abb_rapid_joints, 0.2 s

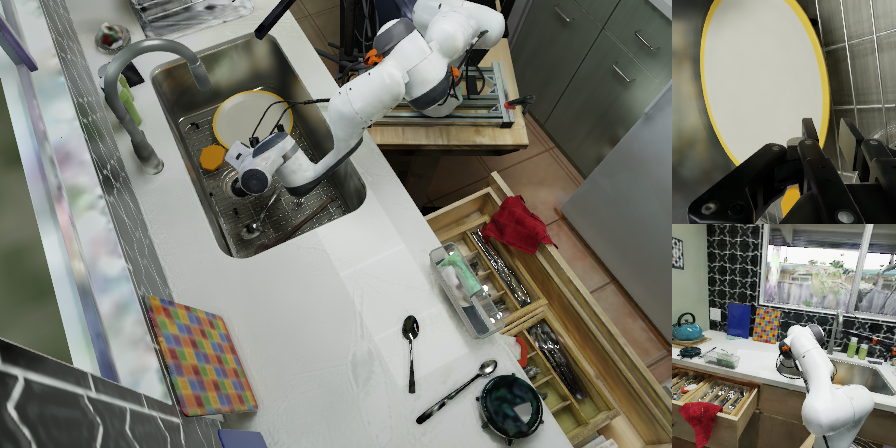R joints -21 60 -41 -88 -5 115 28, 230 -578 101, -72 -11 -69, 67 15 -73, 24. Camera 1115 -334 1382, -45 0 -89, -1 100 0
MoveAbsJ [-21.1,59.9,-41.4,-88.4,-5.4,115.3,27.9], vmax, fine, tool0;
g_MoveTo 23.9;

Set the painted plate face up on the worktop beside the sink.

MoveAbsJ [-21.6,61.0,-41.4,-86.6,-6.4,114.9,29.1], vmax, fine, tool0;
g_MoveTo 24.4;
